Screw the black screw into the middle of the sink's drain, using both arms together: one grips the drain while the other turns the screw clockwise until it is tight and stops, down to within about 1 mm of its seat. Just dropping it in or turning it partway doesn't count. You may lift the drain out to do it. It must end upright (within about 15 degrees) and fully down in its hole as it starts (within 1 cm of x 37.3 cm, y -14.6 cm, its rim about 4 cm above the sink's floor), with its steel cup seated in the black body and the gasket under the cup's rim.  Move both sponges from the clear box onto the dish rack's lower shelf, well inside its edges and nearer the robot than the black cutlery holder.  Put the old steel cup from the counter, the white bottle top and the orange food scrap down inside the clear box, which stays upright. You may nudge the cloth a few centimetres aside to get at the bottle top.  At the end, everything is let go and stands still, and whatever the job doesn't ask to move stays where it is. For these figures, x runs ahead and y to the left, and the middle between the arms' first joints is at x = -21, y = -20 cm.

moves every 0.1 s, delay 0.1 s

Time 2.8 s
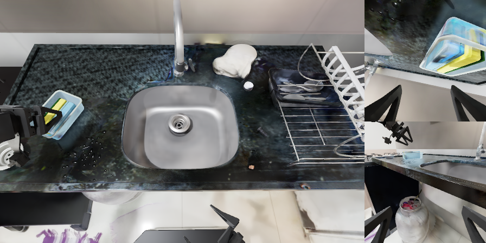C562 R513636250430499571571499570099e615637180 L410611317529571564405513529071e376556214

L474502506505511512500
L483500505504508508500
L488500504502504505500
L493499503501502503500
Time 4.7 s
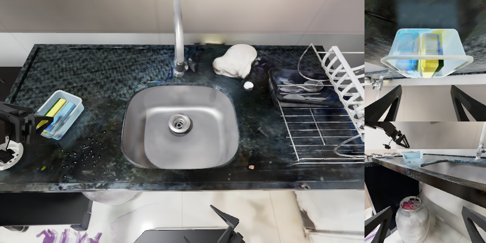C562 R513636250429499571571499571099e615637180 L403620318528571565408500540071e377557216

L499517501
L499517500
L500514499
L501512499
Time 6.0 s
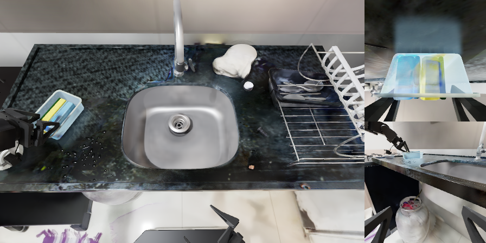C562 R513636250429499571571499571099e615637180 L402625319528572564408500540071e378558218

L501500500500500500469
L501500500500500500469
L501500500500500500482
hold
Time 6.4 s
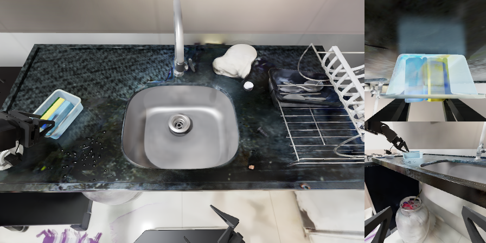C562 R513636250429499571571499571099e615637180 L402625319528572564408500540042e378558219

hold
hold
L501488500
L501477500
L499462502
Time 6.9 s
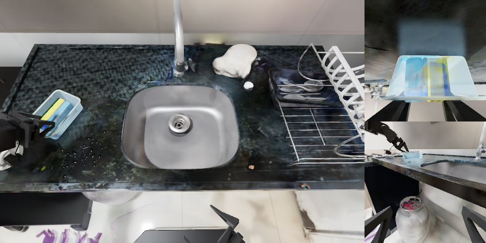C562 R513636250429499571571499571099e615637180 L402625318527574561408500540042e377558218

L502451503503500499500
L499454504505500499500
L497467502504499499500
L497482500
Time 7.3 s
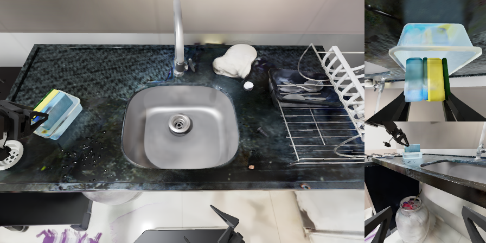C562 R513636250429499571571500571099e615637180 L403614318528574561409501541042e377556216

L499486501503500499500
L498487501503499499500
L496488501
L497488501
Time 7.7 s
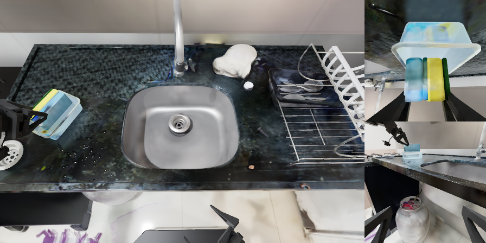C562 R513636250429499571571500571099e615637180 L403613318528574561409500541042e377555216

L497488501
L498490501
L500495500
L500498500
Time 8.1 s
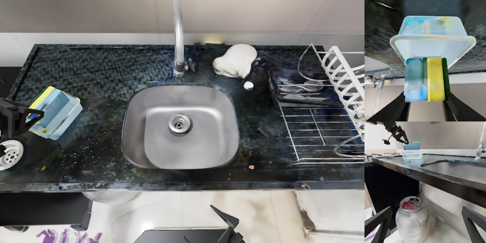C562 R513636250429499571571500571099e615637180 L403611319528573563408500540042e377555215

hold
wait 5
L505494495
L512487490
L539483490502503499500
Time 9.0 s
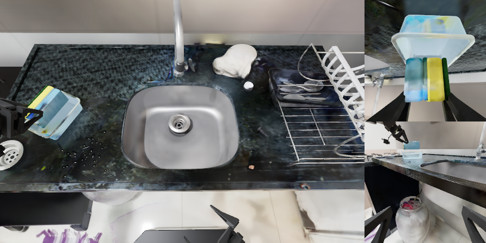C562 R513636250429499571571500571099e615637180 L404607317526572564407500537042e377555214

L563484494503505499500
L583494499502508498500
L590501505503510498500
L595506508503511498500
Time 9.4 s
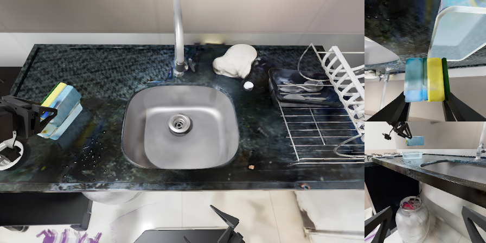C562 R513636250429499571571500571099e615637180 L425604318528569567408500538042e378555218

L591509506502510498500
L588509501502511499500
L587512497501512499500
L587513490500514499500
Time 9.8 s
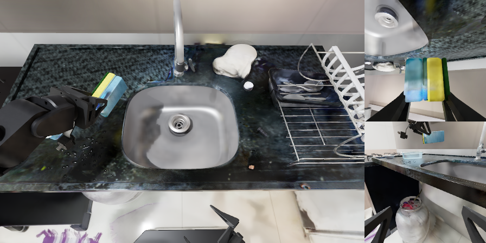C562 R513636250429499571571500571099e615637180 L460602323538563568413500549042e387557238

L585514486500515499500
L583514480500517499500
L582513477499518500500
L581514475499518500500
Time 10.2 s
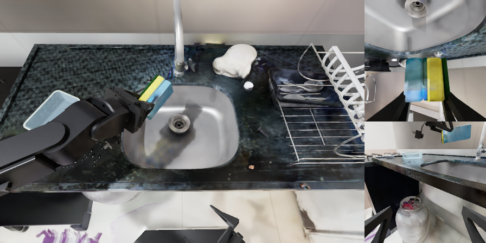C562 R513636250429499571571500571099e615637180 L491603318552561560424500565042e400559255

L580511475500518499500e542513539
L579510477500517500500e546512537
L578511479500516499500
L580508485501515499500
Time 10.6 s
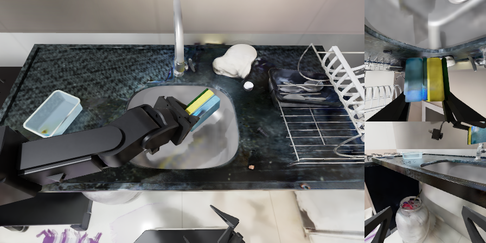C562 R513636250429499571571500571099e615637180 L522604310565559548441500581042e418562269

L576510491500513499500
L577510496500511500500
L576510499499509500500e570499524
L577509502500509500500e572496519
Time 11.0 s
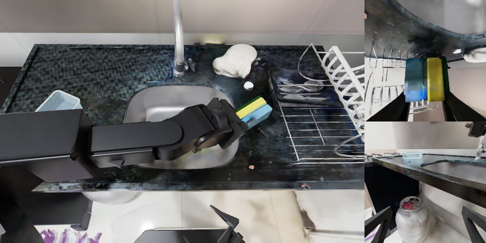C562 R513636250429499571571500571099e615637180 L549604308574556538453501588042e439563278

L575509504501508502500
L572503509502506500500
L570504508501505500500
L557505508
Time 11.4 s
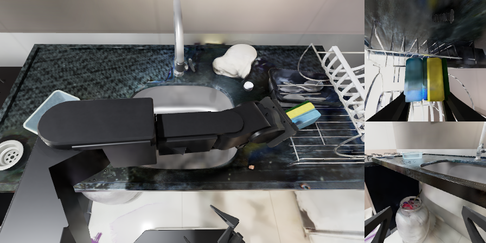C562 R513636250429499571571500571099e615637180 L578605308578556528465501594042e464562282

L546505507e551496495
L533513504e538500495
L525520503
L514529501
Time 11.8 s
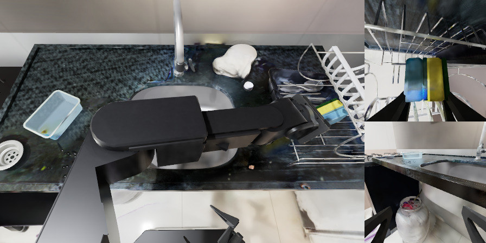C562 R513636250429499571571500571099e615637180 L593606310578555530464500593042e480563281

L506533499
L502534497
L503529495
L505520495
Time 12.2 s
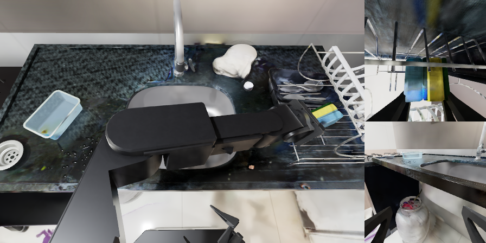C562 R513636250429499571571500571099e615637180 L593614311578555531463500593042e483566281

L505517494
L504513494
L504511494
L504510494
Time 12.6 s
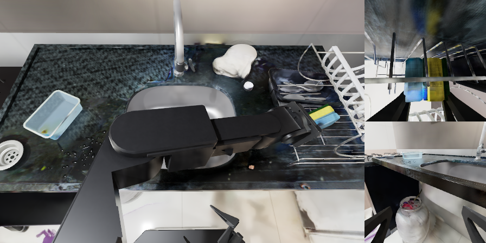C562 R513636250429499571571500571099e615637180 L593616311577555531463500593042e483567281

L504510494
L504510494
L504510494
L503508494
L501504497
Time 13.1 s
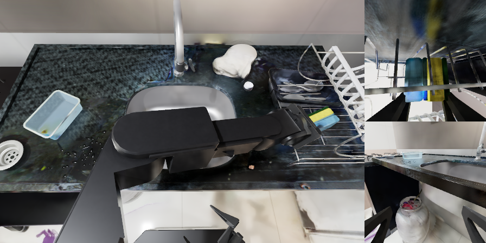C562 R513636250429499571571500571099e615637180 L594618310577556530464500593042e484568280

hold
hold
L500500500500500500523
L500500500500501500523
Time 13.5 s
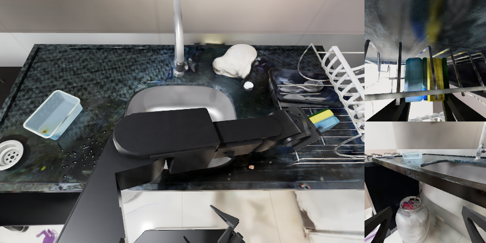C562 R513636250429499571571500571099e615637180 L594618310577556530464500593051e484568280

L500500500500500500513
hold
hold
hold
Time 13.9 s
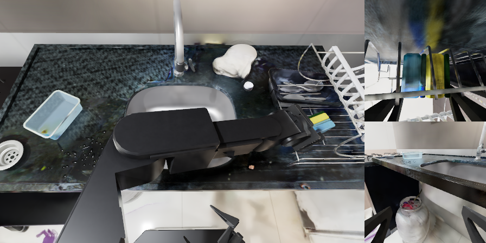C562 R513636250429499571571500571099e615637180 L594618310577556530464500593063e484568280

hold
L497494500
L494488500
L478479499498499499500
L465472495495499498500
L440476501491495496469
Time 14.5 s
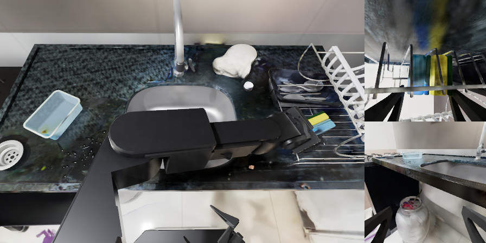C562 R513636250429499571571500571099e615637180 L588616307577558527464504593063e476568281

L429485501488492495469
L425500501487492495482
L429506506487491494500
L430513510486489495500e436507488
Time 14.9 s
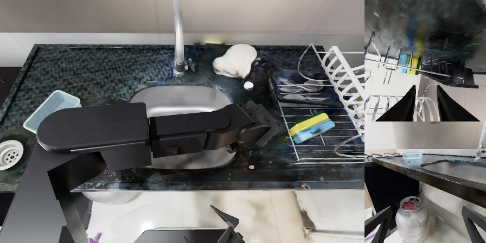C562 R513636250429499571571500571099e615637180 L559615310576559527453522585031e450568281

L429512514487488495500e439502484
L427512517490489497500
L426515517488489497500
L426519518486486496500
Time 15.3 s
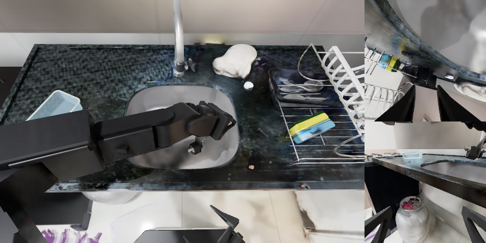C562 R513636250429499571571500571099e615637180 L532621316575559528442540571031e428571274

L426520521486484496500
L437520521484478494500
L445525522482471493500
L464529513482471493500e487517487
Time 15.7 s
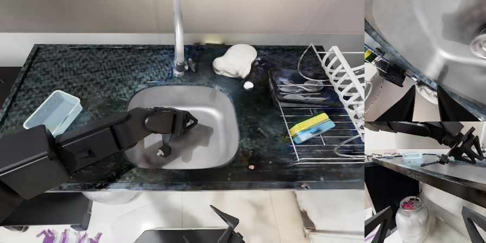C562 R513636250429499571571500571099e615637180 L506633322570562536428561533031e413578265

L476530509482471493500e495518492
L482527508483472494500
L481528509482471493500
L480528509483471492500
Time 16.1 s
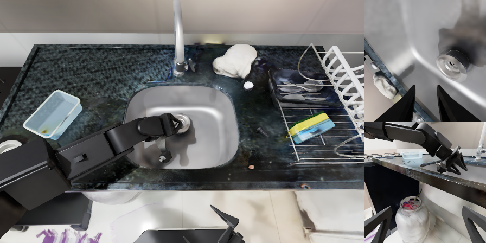C562 R513636250429499571571500571099e615637180 L496647324557568546430570483031e411587261

L481527511483471492500
L487528510485475493500
L489528513487478494500
L495522510492487496500
